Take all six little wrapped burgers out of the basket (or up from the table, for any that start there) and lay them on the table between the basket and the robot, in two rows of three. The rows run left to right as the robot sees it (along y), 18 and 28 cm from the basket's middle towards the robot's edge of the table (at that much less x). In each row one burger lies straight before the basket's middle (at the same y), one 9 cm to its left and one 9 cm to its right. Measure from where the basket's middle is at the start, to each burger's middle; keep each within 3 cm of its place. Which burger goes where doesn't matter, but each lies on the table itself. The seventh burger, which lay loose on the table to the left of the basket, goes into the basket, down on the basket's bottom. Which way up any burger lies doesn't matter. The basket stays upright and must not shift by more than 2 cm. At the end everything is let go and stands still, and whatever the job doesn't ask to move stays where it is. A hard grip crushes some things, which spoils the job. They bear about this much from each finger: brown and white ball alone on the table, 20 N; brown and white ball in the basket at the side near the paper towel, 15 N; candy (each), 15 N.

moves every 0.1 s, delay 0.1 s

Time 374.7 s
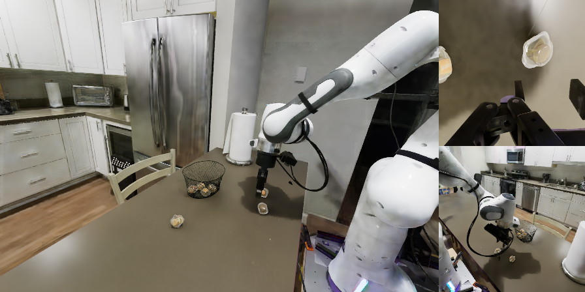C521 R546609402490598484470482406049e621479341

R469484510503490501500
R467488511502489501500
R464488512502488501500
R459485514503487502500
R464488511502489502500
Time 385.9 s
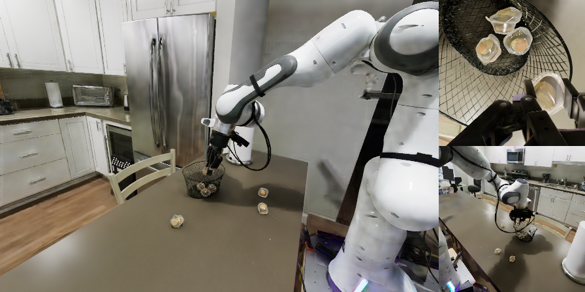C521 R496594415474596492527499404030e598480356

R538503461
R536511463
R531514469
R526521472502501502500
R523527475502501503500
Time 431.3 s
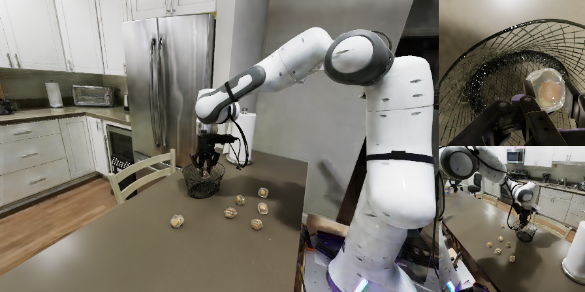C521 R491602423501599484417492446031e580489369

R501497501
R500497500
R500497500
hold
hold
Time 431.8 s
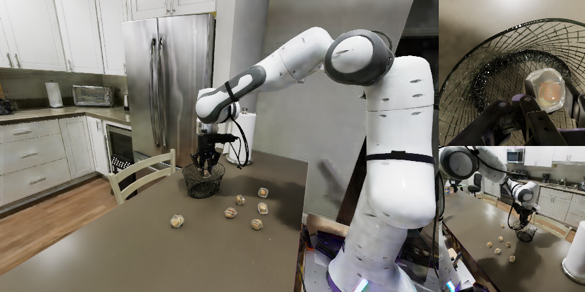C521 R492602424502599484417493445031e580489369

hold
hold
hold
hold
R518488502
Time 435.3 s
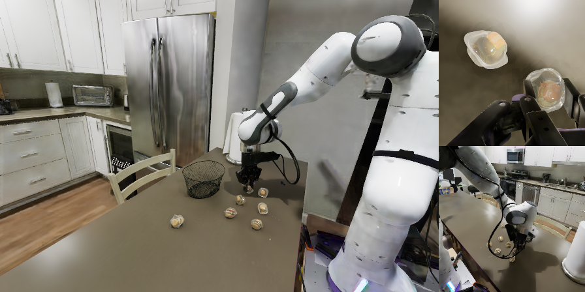C521 R541621428505599484416495447031e596482365

R498506504501499504500
R499506503
R500504502
R499502501
hold
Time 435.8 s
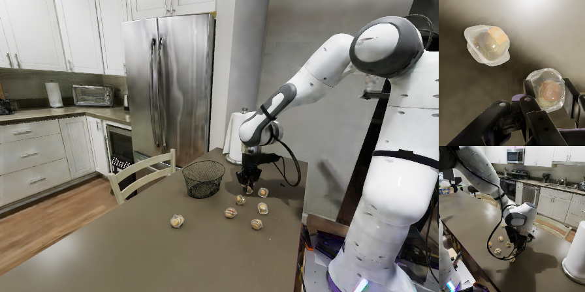C521 R541622429502599484416493446031e596482365

hold
hold
hold
R500499500500500500521
R500499500500500499521
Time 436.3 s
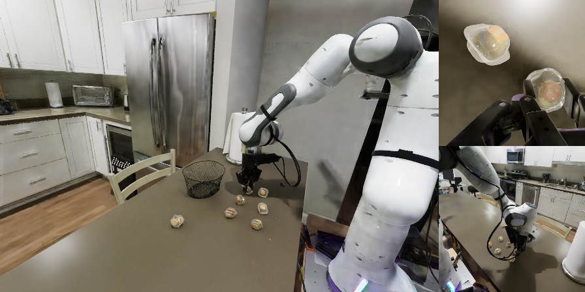C521 R541622429502599485416493446033e596482365

R500499500500500499518
R500499500500500499509
R501483501
R503467503
R513454501502494500500
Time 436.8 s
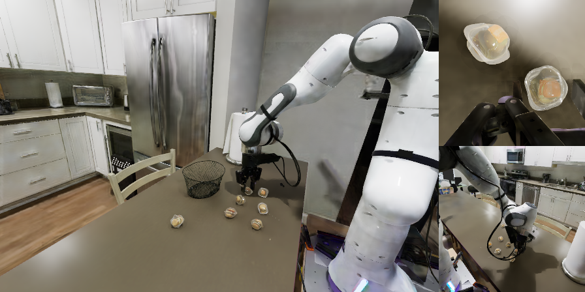C521 R541621430501599485416493446052e597482364

R524447499505488501500
R535451495507482501500
R542457490509478502500
R549463484509477502500
R553465481510476502500
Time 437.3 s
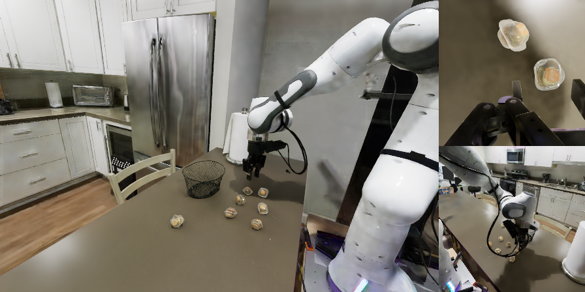C521 R547606431501600492427495432052e608479354

R542475483507483501500
R529483486505490500500
R517492490502495499500
R511498494501497498500
R509500497
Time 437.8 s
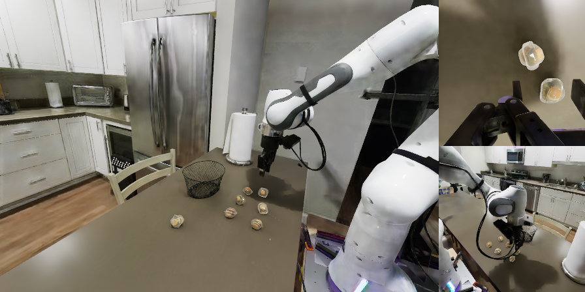C521 R556598428499600500439499421052e620478341

R508500498
R506499498
R505499499
R503498499
R502498500
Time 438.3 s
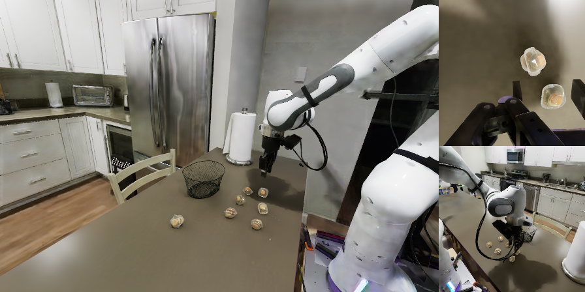C521 R558599427501600500441500419052e621478341

hold
hold
hold
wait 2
R500516500
R500531501
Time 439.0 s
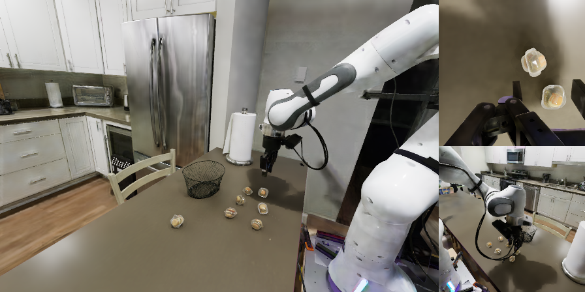C521 R559598427501600500441500420052e621479340

R499533502
R498540504
R497540506
R497539507
R496530507
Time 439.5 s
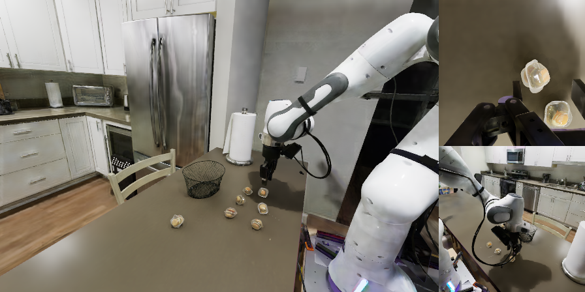C521 R560609425501600499441500420052e617478345

R496526507
R495523506
R495521506
R495520505
R495518505
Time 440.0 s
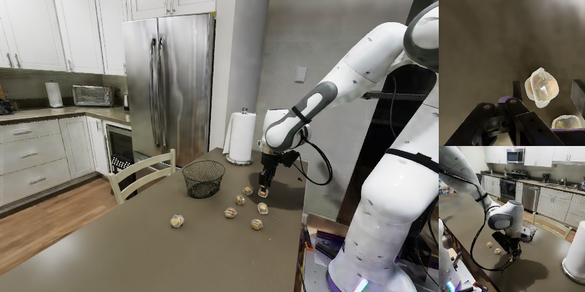C521 R560617426502600499441501419052e613478350

R495517504
R494516504
R494515504
R494514504
R494511504
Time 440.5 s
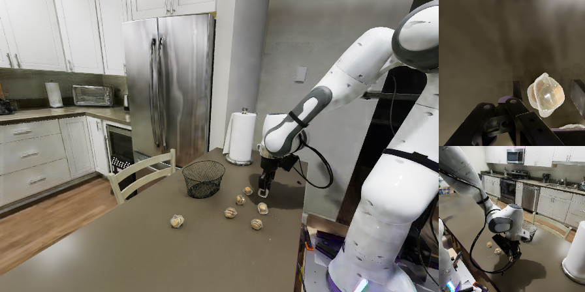C521 R560621426503600500441501419052e610478353

R494508503
R494506503
R494505503
R494505503
R494505503
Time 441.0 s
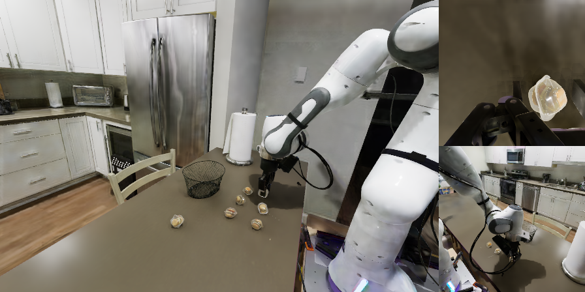C521 R560622426503600500441501419052e609479354

R495505502
R496504501
R496502500
R497501500
hold
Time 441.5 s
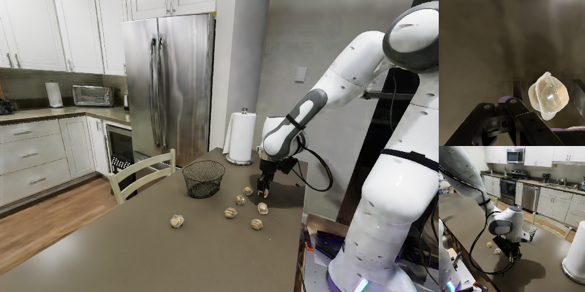C521 R559624427501600500441500420052e608479356

hold
R500498501
R500498501
R500498501
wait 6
R501500500499500500475
R501499500499500500475
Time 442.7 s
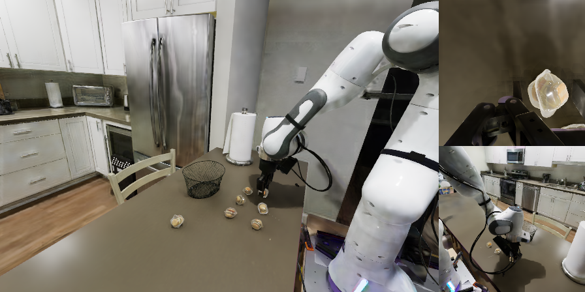C521 R559624427500600500441500420051e608479356

R501499499499500500478
R500499499499500500488
hold
hold
R500486499
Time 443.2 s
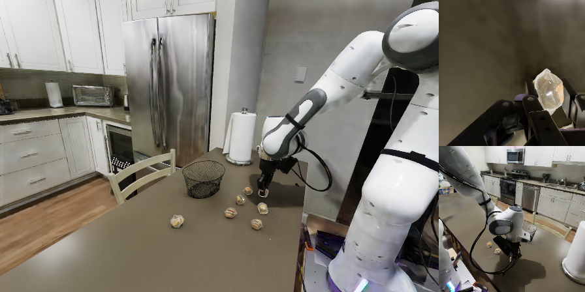C521 R559623427500600500440500420027e608479356

R500473499
R500460500
R500452500
R502463499
R503477499
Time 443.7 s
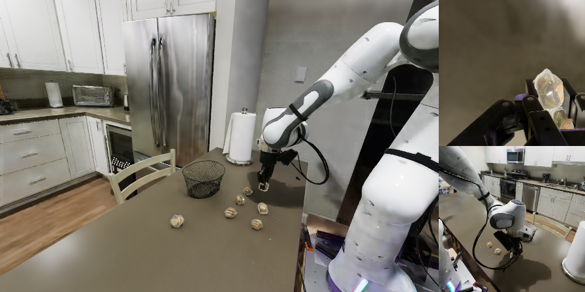C521 R558614427500600498441498420027e612478351

R504491499
R505500500
R505503500
R505503500
R505503500
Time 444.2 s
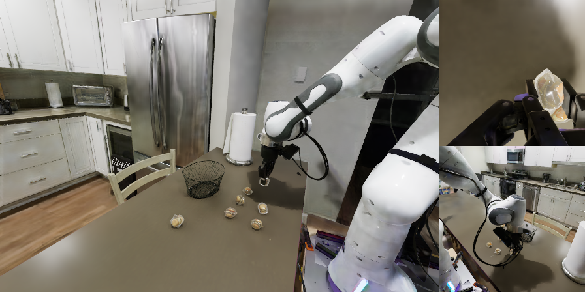C521 R558609427499600498441498419027e616478347

R504502501
R503502501
R501501501
hold
hold
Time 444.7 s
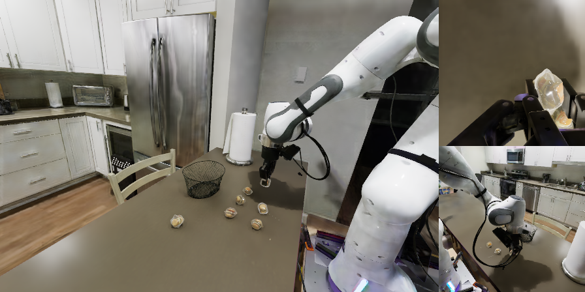C521 R559610427500600499441499419027e616478347

R498500501
hold
hold
hold
hold
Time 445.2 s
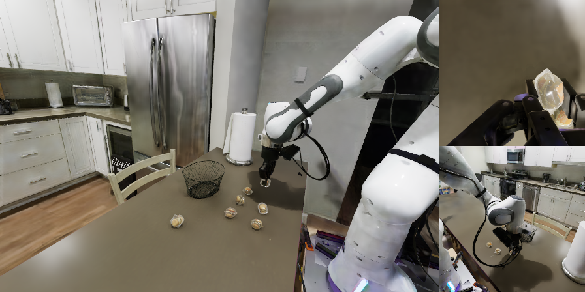C521 R559610427501600499440500420027e616478347

hold
hold
R505509490
R509516482
R511520477
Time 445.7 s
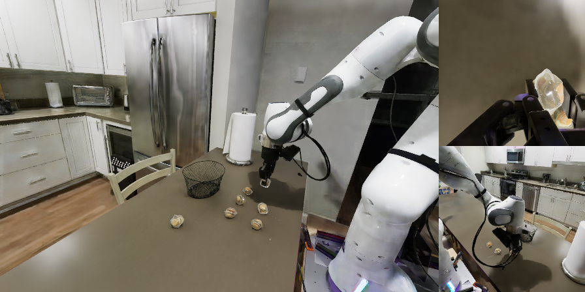C521 R559611426500600499440500420027e616478347

R511518477
R509511482
R506509488
R504508493
R503509495
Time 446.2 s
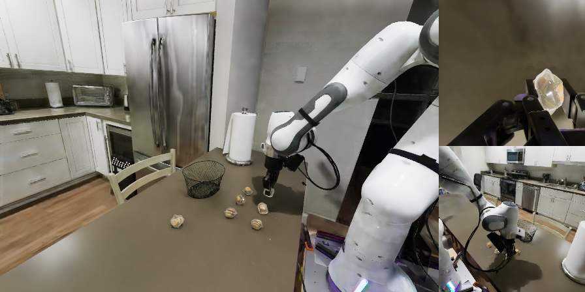C521 R562617420501600499441499420027e616478346

R502509496
R502510497
R501510498
R501511499
R501510499
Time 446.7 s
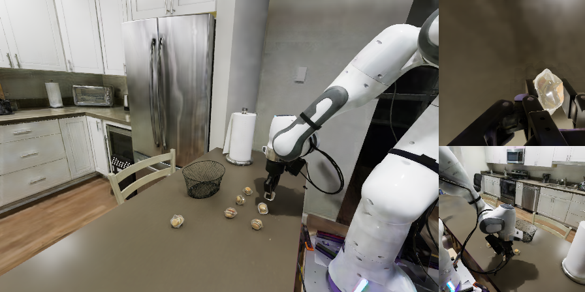C521 R563621418500600500441500420027e616478346

R500508500
R500505500
R499503501
R499502501
R499502501
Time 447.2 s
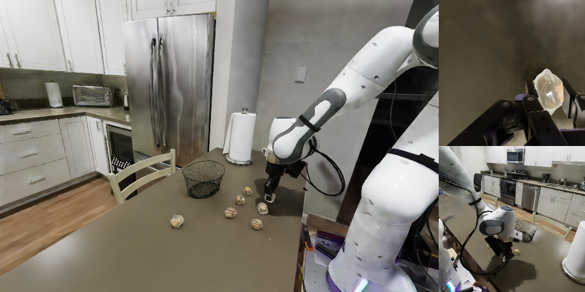C521 R563622417500600500441500420027e615478348

R499502501
R499502501
hold
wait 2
R498499501
R498499501
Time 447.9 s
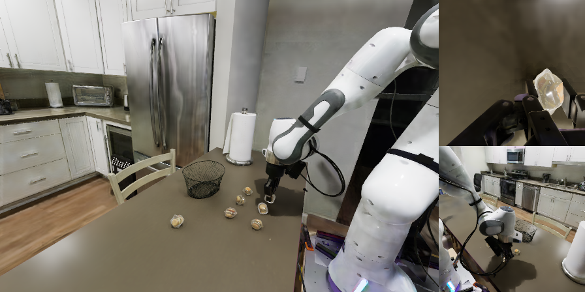C521 R563623417500600500441500420027e614478348

R499499501
hold
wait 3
R500499499500500500529
R500499499500500500529
R500499499500500500526
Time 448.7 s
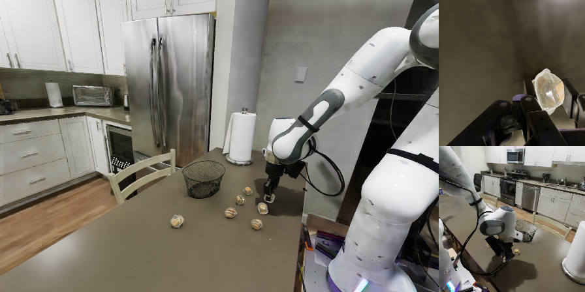C521 R563623418500600500440500420034e614478348

R500499499500500500517
R497484498500500500508
R495470497
R484462491
R473458485
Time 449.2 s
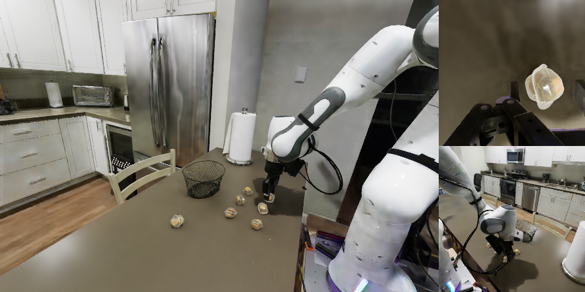C521 R562621418500600499440500420056e615478348

R465466478
R460474474
R459482473
R471488480
R471490481
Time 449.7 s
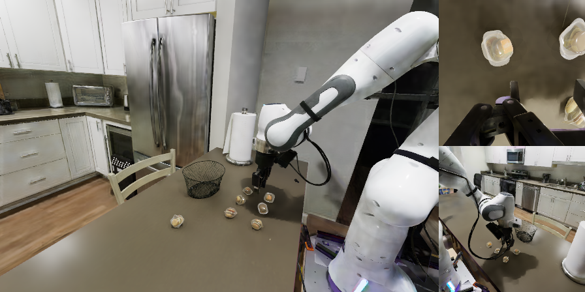C521 R548609412500600501441501419056e619478341

R468492481
R462492479
R469495483
R467495482
R465495482
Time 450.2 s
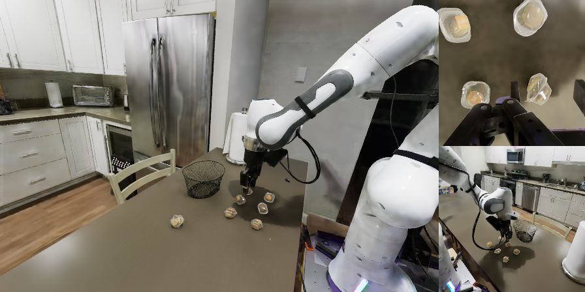C521 R537606406499600502441501419056e617478342

R460494479
R468495483
R467495482
R466495482
R461494479
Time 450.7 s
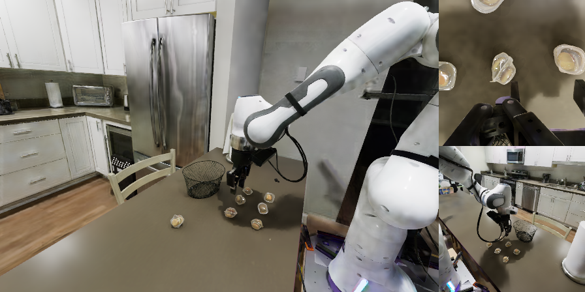C521 R523604400499600502441501419056e611478344

R468495483
R467495482
R465495481
R460494479
R468495482
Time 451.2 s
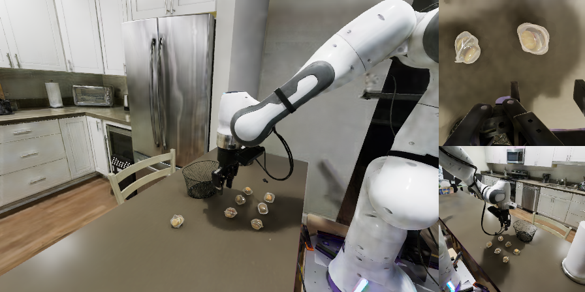C521 R510601394499600502441501419056e605478346

R466495482
R465495483
R460494481
R468495485
R467495484
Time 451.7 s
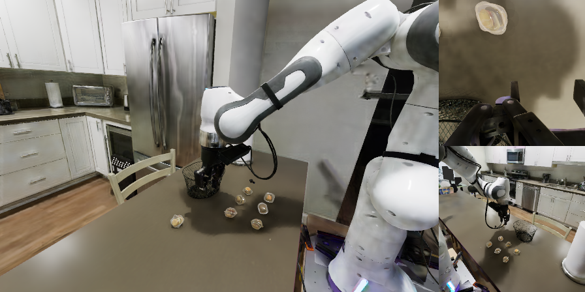C521 R496598387498600500440499420056e598479349

R465495485
R463494484
R469495487
R472496488
R476497491
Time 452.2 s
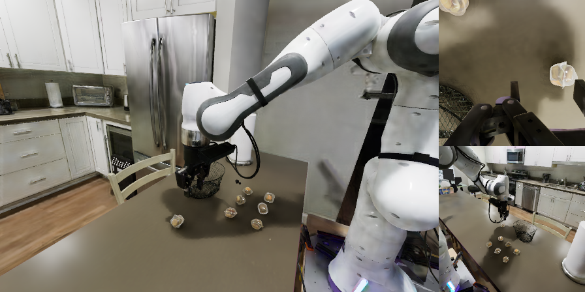C521 R483596381498600500440499420056e591481352

R478497492
R481497493
R485497494
R488497495
R490497496
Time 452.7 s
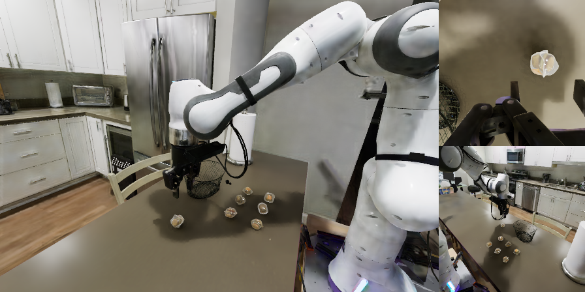C521 R476595378498600499440499420056e586483354

R492498496
R492498496
R492498496
R495498497
R497498498
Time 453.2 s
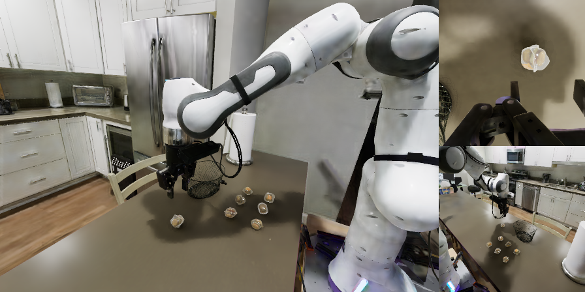C521 R472595376499600499440499420056e583484355

hold
hold
R502499500
R502499500
hold
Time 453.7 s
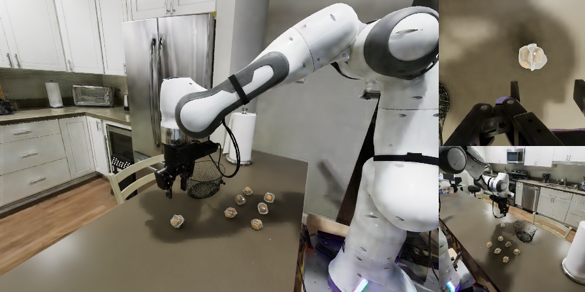C521 R471594376499600499440499420056e582485355

hold
hold
hold
hold
hold
